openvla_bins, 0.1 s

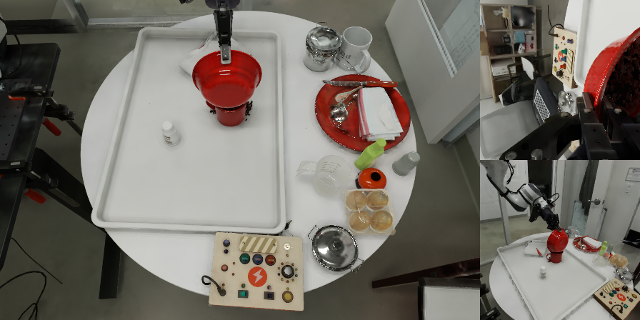R -30 -216 680, 5 100 5, -2 -5 100, 7. Camera 741, -1 -45 -89

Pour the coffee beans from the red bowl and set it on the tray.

128 127 129 126 128 128 0
